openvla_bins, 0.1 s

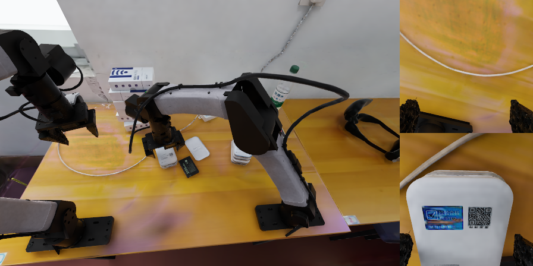R -126 69 605, -5 62 78, 92 -27 27, 85. L -338 11 468, -5 62 78, 92 -27 27, 76. Camera 553, 6 -62 -78

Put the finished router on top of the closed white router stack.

128 128 128 128 128 128 226 128 128 128 128 128 128 206
